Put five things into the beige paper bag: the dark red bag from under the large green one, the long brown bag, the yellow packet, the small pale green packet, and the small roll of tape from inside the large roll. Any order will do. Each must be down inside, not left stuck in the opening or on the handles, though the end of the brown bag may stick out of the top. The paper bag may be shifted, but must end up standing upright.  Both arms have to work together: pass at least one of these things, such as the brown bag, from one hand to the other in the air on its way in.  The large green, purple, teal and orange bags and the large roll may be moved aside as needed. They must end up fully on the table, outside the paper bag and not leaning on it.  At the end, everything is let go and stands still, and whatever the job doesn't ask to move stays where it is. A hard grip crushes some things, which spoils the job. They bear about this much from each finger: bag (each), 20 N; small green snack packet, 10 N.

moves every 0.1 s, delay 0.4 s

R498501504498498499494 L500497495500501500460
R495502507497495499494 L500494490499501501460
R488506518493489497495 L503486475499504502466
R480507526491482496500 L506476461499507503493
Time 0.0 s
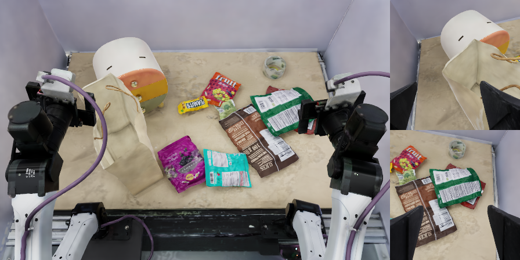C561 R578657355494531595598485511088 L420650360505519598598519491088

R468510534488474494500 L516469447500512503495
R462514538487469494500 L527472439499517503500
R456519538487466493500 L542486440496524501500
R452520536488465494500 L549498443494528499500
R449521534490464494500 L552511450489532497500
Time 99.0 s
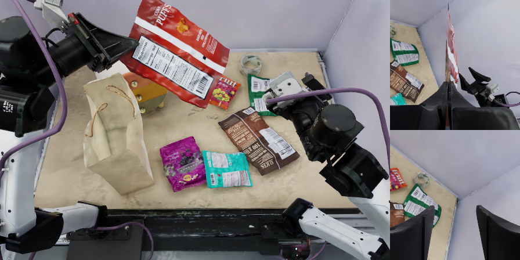C561 R555632357481505598571431517057 L468606361569505572542416465001

R489544503472493550500 L472531463507488531500
R489542501472494551500 L474535469504487531500
R490543501471494550500 L471537476503483531500
R491542501470493550500 L470539479501479532500
R493540500471493550500 L473538477500479532500
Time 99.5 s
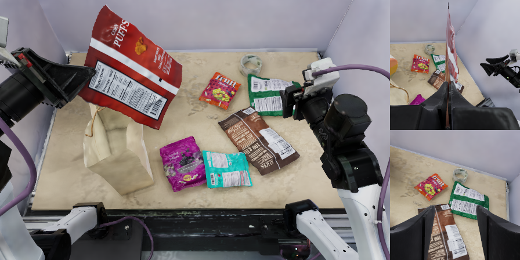C561 R559643361476514596595483526057 L451600339557502582571449451001

R496536498472494550500 L487534474498488528500
R497531495474494551500 L495532475496493524500
R501522492476494551500 L496527483494495517500
R504515489478495552500 L496523490494495512500
R506509487481495548500 L499519495493499506500
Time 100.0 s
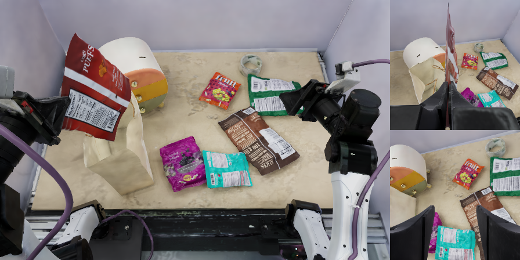C561 R562654363467523591588543521057 L438606328529508595595487472001

R506506486483494545500 L499517498493500502500
R502503487487494536500 L501515499494501499500
R500502488490494529500 L501513499494501498500
R496503490493494519500 L501512500494500498500
R496504493495495513500 L500512500494500498500
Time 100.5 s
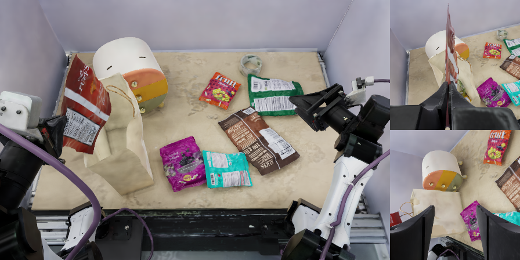C561 R568663362453524585544590499057 L437611321519512597597511480001

R498507496496496509500 L500511501495500498500
R499508497496498507500 L500507501496501498500
R500509497496498506500 L500505502
R500510498496499506500 L500503502
R500509498496499505500 L499501503
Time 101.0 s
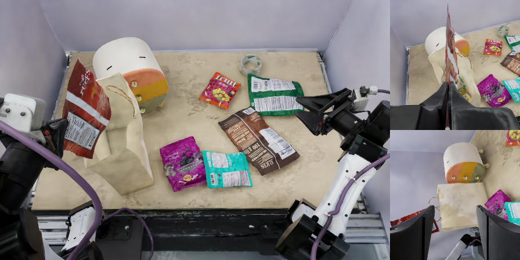C561 R568662360445517582521597494057 L437613320519515597597511480001

R500506499497499504500 L500500503
L500500503
L499500503
L499500502
hold
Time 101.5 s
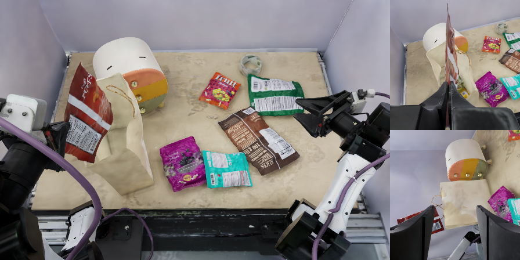C561 R568664360443517581517598491057 L437615320519517597597510479001

hold
hold
hold
R501507498499501499500 L499498501
R502513498498501498500 L499497501500501499500
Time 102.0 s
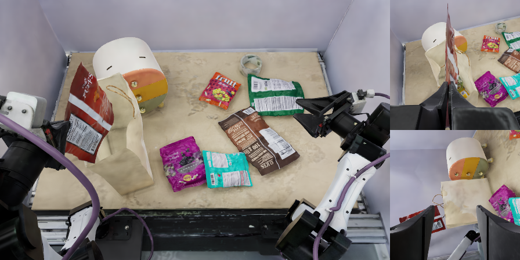C561 R568664359442516580516598491057 L437615321520518596597509479001

R505533493495502497500 L497496508497504496500
R507551489493502495500 L494495515494506494500
R509570482489502493500 L491497523494505495500
R508579477487501491500 L488501528495501496500
R507584471485500489500 L489510522498498498500
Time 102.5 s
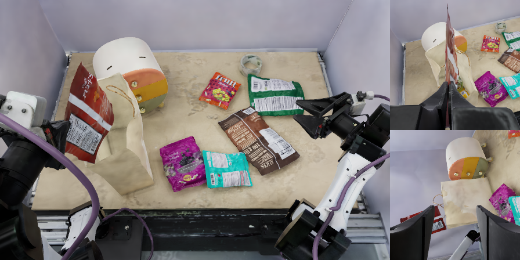C561 R569665359443517580515598489057 L437615321520518596597509478001

R506585465484500487500 L494513515503499499500
R503581462485498487500 L499521507506500500500
R501577460486496487500 L501523502509500500500
R498570466489493489500 L502525503509501500500
R497565472491493490500 L503526506508503500500
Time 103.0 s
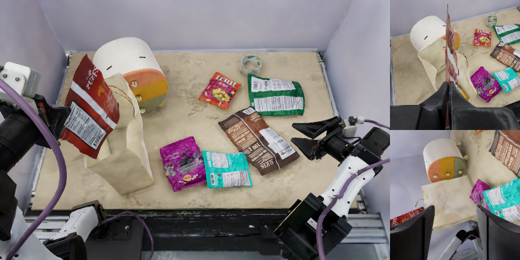C561 R572687353446529579516596475057 L435617330529527592595501469001

R496558483495493491500 L503527511507503500500
R499554493499494491500 L503528514505503500500
R501546499501496491500 L504529513505502501500
R503539502502497491500 L503528513506501501500
R503527503503497491500 L499529513506497501500
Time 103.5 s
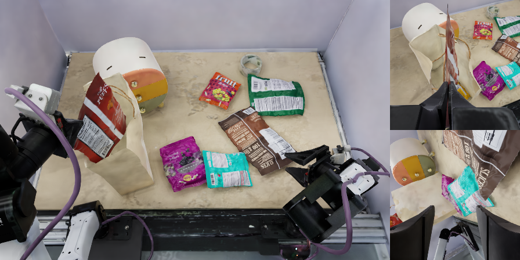C561 R572717340448547571521588457057 L435636333532529590595499467001

R504519504502498492500 L491528515507492500500
R504512503501499494500 L490527516507491500500
R503508502500499496500 L495527515507495500500
R501506500 L498517511507496500500
R500505499 L498508509508497500500
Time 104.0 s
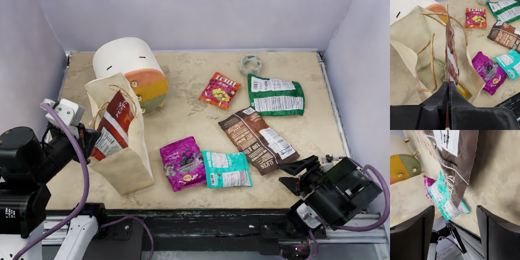C561 R570731338447549569525587458057 L438655337539532586591499459001

R499504498 L498495506508497499500
R499504498 L496490505508497498500
R499503498 L496488503506497498500
R499503499 L497490502505497499500
R499502499 L499491501505498499500
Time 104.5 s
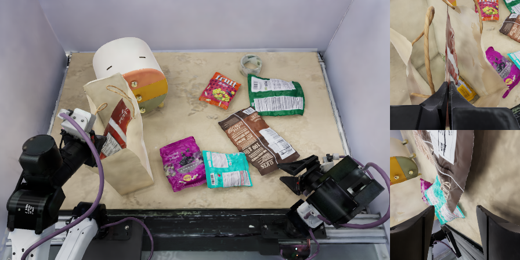C561 R572732339449549571528587459057 L437669341536534587592501462001

L499491501505498499500
L499492501504498499500
L498495500503498499500
L500498500
hold
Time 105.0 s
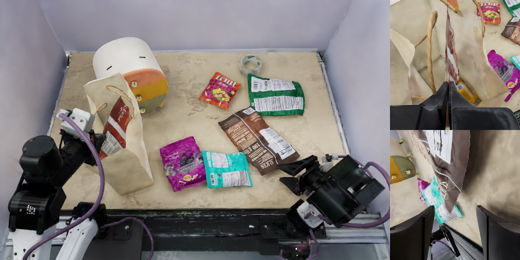C561 R571733339449551569529586458057 L437668341535531589593502463001

hold
hold
hold
hold
hold
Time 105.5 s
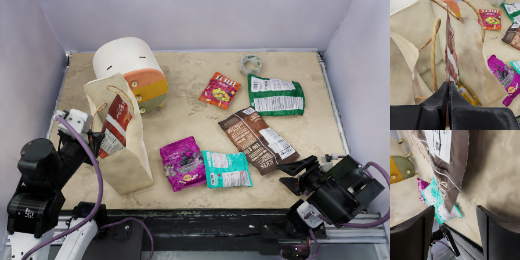C561 R571734339449551569529586458057 L436666341534527590593502465001

hold
L500501500499501500518
R499500501 L500501500499501500518
R497504505 L500501500499501500514
R494508509
R492509516500500498500
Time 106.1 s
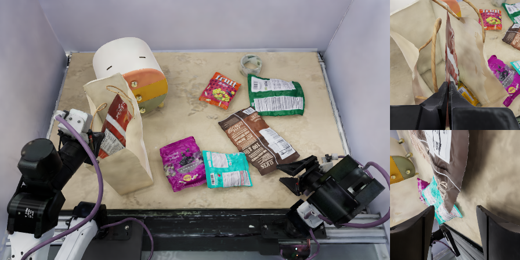C561 R571734339449551569529586458057 L436666342533527590594502465001

R493508521
R494503527501502497500 L500496499
R496501530501504496500 L500492498
R496501530502505495500 L499478495500500500500
R497500531502506496500 L498465491
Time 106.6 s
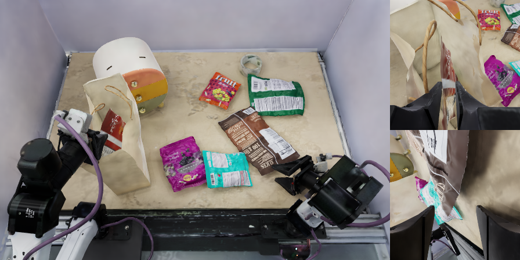C561 R567736340446551567528586458057 L436666342534527590593501464018

R502500525502507496500 L497455487502499500500
R506500520502507496500 L498454485
R508500515501506496500 L498460485499500499500
R507500512502504496500 L498467485
R506500509502503496500 L498476486497500499500
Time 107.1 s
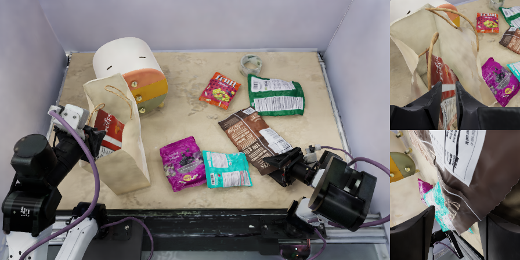C561 R560736347443550565528586459056 L436658341534526590593501464018

R507500508502502496500 L502482486497501500500
R506500507502502496500 L504487486498502500500
R506500507502502496500 L503489488
R506500507502502496500 L501491490
R506500506502501496500 L500493492
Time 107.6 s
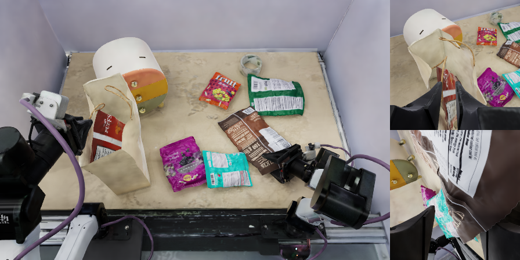C561 R560736350446551567527586457056 L435641338532521592594502467018

R505500505502501496500 L498494494498499500500
R504500504502501497500 L498498495
R504500504502500498500 L499497495
R503500503 L499495494
L499493494499498500500
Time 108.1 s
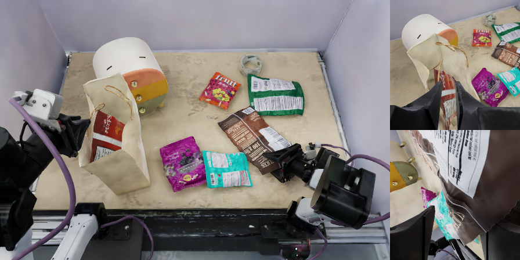C561 R561736351447551568527586457056 L436635335534520592593502464018

R501500500500500499494 L499496495
R501500500500500499494 L499500496
R501500500500500499487 L501502496
R499498500501499501487 L504501495
R498498499501499501487 L504501496
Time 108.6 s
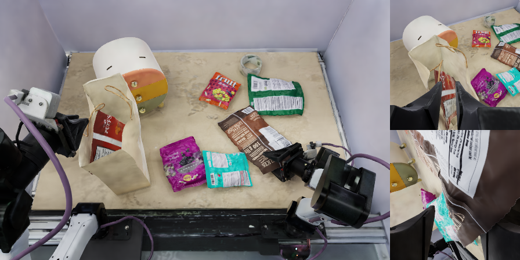C561 R562736352448551569528586458056 L436633334534520592593502464018

R498497499501499502487 L504501496
R497497499501499502487 L503501497
R497497499501499502488 L501501498
R497497499500498502492
R498498499500499501494
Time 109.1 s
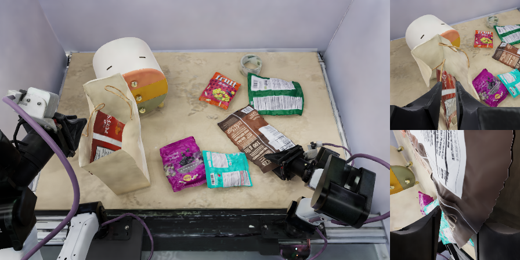C561 R563737352451552569530585457037 L435632333532520592594502467018

R499500499499500501495
R499501498
R499501498
R499501498499500501504
R499502498
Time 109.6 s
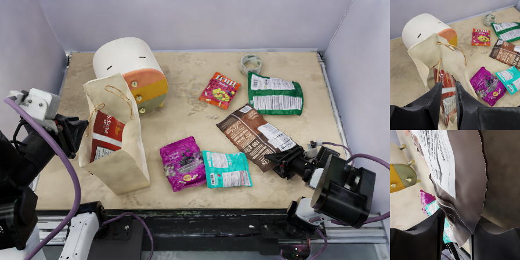C561 R562736352449551570530586459028 L436633332534522592594501465018

R499502498
R499502498
R499502498
R499502498
R499502498
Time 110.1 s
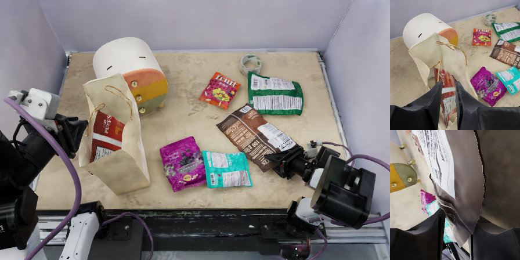C561 R562735352449550570530586459026 L436633333533522592594501466018

R499502498
R499502498
R499502498499500500504
R500502498
R500502499
R500502499
R499502499
R500502499
R501502499
R501502499
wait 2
R501499499 L502499502500500497540
R502496500 L504499504499501495540
R503487500 L510498510497503488540
R504478501 L517497515495505482528
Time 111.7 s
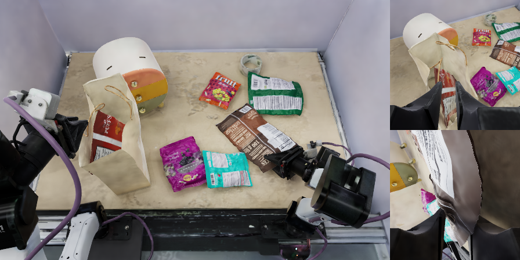C561 R562736352448550569529586459026 L436633333533522592594501466018

R506464501 L525497521492507474524
R508455502502500499504 L530498525489507469511
R508446500502499500504 L528496529486503466500
R506442497502499502504 L529494530485501465500
R503437494503498505504 L534491527485503464500
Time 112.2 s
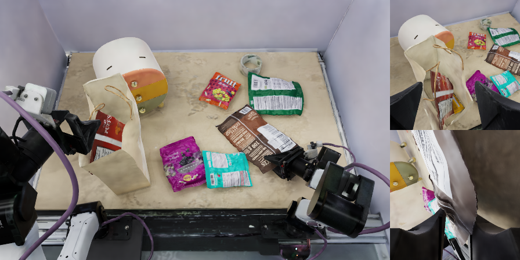C561 R561734351448551568528586457025 L437632334535520592594495465073

R500431493505498507500 L537491524485504464500
R497424499509498508504 L537488523485503464500
R496419505512497509500 L538487522484503464500
R494412516517496511500 L540486521484503464500
R495405525520497513500 L540486521484503464500
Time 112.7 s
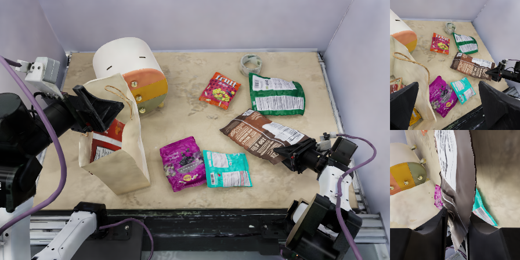C561 R566718351452553570531585457019 L449631343552519583581457460084

R492400529521496515504 L539486521483502465500
R490396531522495516500 L538484520483502465500
R484391527523491517500 L537482518484502465500
R481387522524489517500 L537484517483503466500
R477385512523486516500 L532484512485503469500
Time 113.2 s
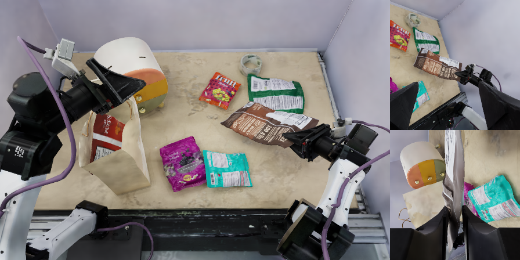C561 R568694355450543575524590464018 L465629352564513576551419471084

R474384504523483514500 L527483509488502472500
R471388493521481512500 L519487505491501479500
R468393485520479511500 L513490502494501484500
R469407478517480508500 L507492500497501489500
R471419475514482506500 L505496498498500493500
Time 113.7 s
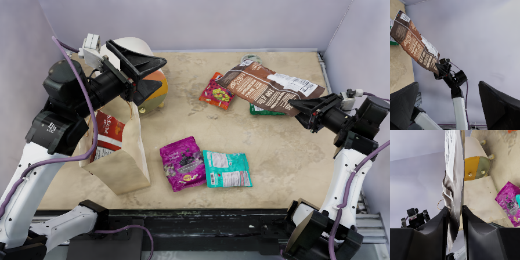C561 R564664365441520579507598481018 L480627360570506571517402491084

R477436476512486503500 L504499497499501496500
R482450479510489501500 L504502497
R488464483508492500500 L503503497
R491472486507495499500 L503503497
R493477488507497498500 L503503497
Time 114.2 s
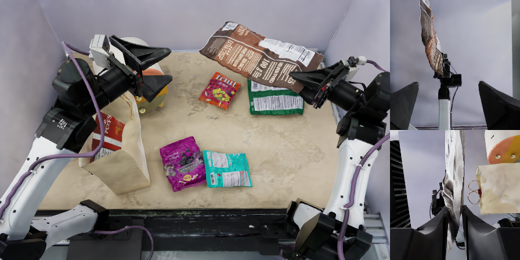C561 R556635364427500568495600495018 L484623362571499571502400497084

R493478489508497498500 L502500497
R493478489508498497500 L500499498
R493478489509498497500 L499498499
R494481491508498497500 L498498499
R496488493506499498500 L498498498
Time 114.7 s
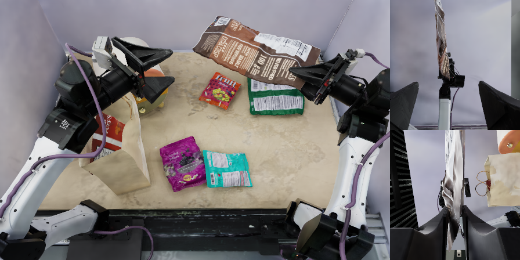C561 R554630362422497563492600496018 L485624362571499570501400498084

R497494495503499499500 L498498498
R499497497
R499499498
hold
L500502501
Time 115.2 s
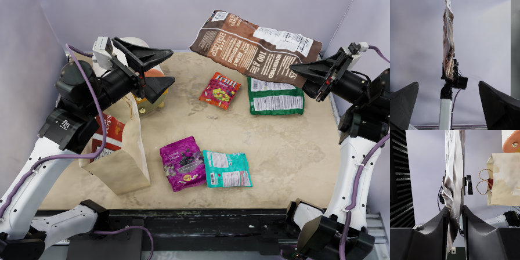C561 R552625360421494561494600502018 L485624361571499570500400498084

hold
L500502501
hold
hold
hold
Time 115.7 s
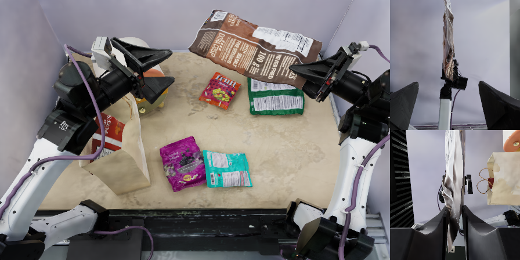C561 R552624359421494561495600503017 L484624361571498570500400497084

L502501502499498500500
L505500503499497499500
L512499507498494497500
L520498510497491495500
L525497517497489494500
L525495524498488494500
L521492531499490495500
L518486534501492495500
L511479523503495495500
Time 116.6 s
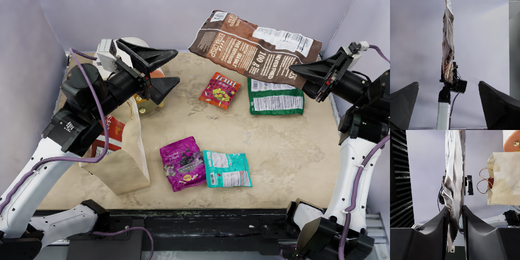C561 R552624359421494561495600503017 L487624361569498572499400498084

L511477518504497495500
L510479514504499495500
L512479515504500496500
L510484512503500497500
L509486510503500497500
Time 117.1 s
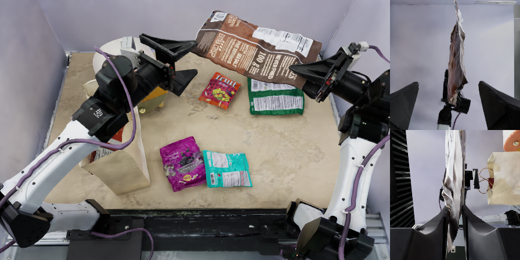C561 R552625359421494561494600502017 L498629371562502578498400504084

L507484508503500497500
L506483508504500496500
L507483508503500497500
L506485508503500497500
L505485506503500497500
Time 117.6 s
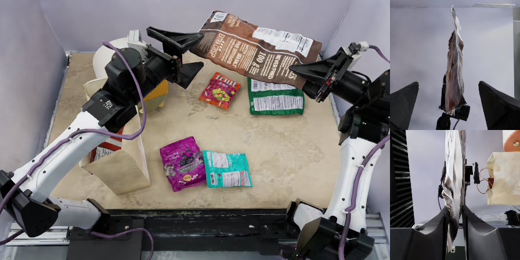C561 R552625359421494561494600502017 L501628377562501579497400504084

L504486505503500497500
L504486505503500497500
L503485504503500497494
L502485503503500497494
L501484501503500497487
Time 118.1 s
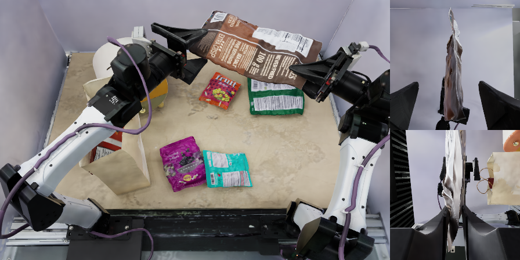C561 R552625359421494561495600503017 L504627380562500579497400503084

L500484500503500497487
L500484501503500497487
L500484501503500497487
L500486500502500498487
L500492500501500499487
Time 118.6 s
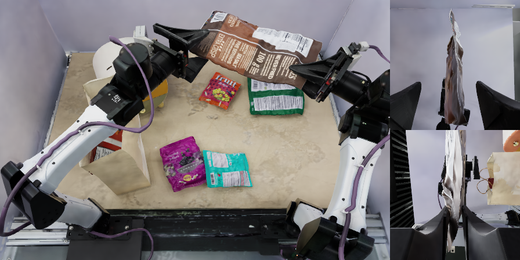C561 R552625359421494561495600503017 L505628381562500579497400503077

L501499501500500500487
L501503501499500500487
L501504501499500501487
L500503500499500500487
L500502500500500500487
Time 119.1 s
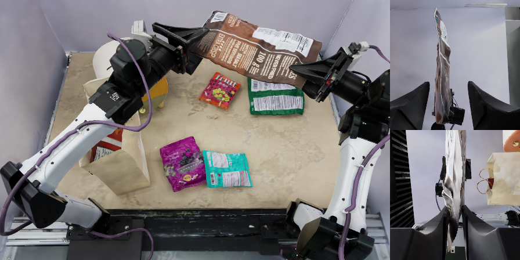C561 R552625359421494561494600503017 L504623381561496579494400499051

L500502500500500500487
L500502500500500501487
L500502500500500500487
L499501499500500500488
L499500499500500500492
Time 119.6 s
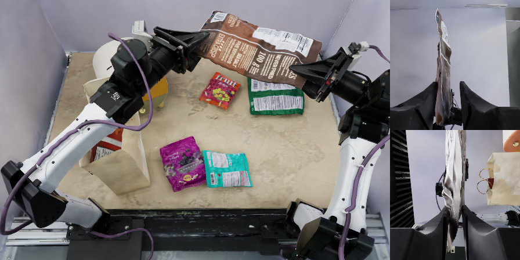C561 R552625359421494561494600503017 L505623381561496579494400500028

L499500499500500500495
hold
hold
hold
L499500499500500500495
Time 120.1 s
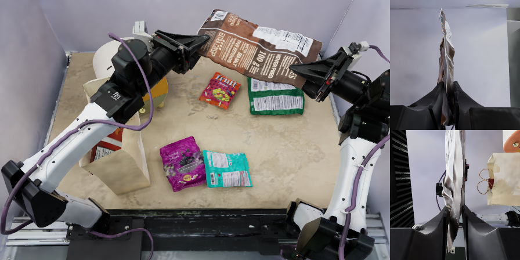C561 R552625359421494561494600503017 L505624381561497579494400500012

L499500499500500500495
L499500499500500500494
L499499499500500500494
L499499499500500500495
L499499499500500500495
L499499499500500500504
hold
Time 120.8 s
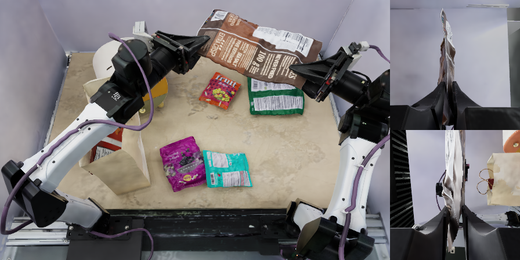C561 R552625359421494561495600503017 L505624381561497579494400501009

hold
hold
hold
hold
hold
hold
hold
hold
hold
L500498500
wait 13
R500500500500500500532
R500500500500500500532
R500500500500500500525
hold
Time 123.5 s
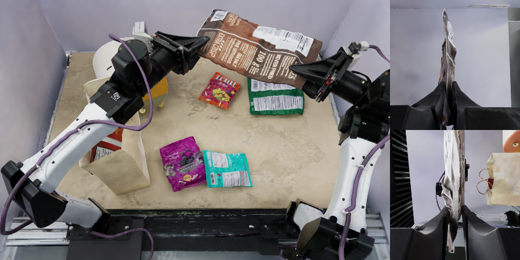C561 R552625359421494561495600503017 L505624381561498579495400501009

hold
hold
hold
R506500498500502500500
R511499495500504499500
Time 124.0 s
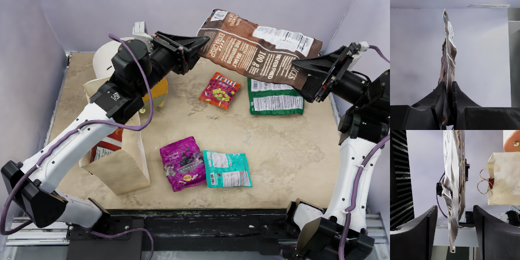C561 R552624359421494561494600502049 L505624381561498579495400501009

R523500488500509499500
R532501481499513498500
R540513480498517497508 L496495498502500501500
R542523483497518496508 L493491496503500503500
R540542493496517497506 L481480489507501508500
R539556502496516498500 L471469482511502513500
R520568510495509496500 L457460471515503518500
R504572515495503493500 L450458462518503522500
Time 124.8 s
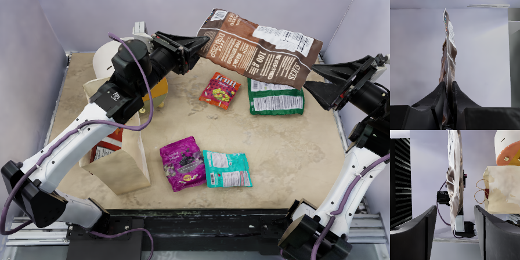C561 R563625356431495572496600503051 L505624381561498579495400501009

R487572515494498488500 L449465453518504525500
R480576515492496485500 L452475451517504528500
R485563511492498487500 L455485452515503529500
R491549506494499489500 L456492454514502530500
R498530502496501492500 L458497455513500530500
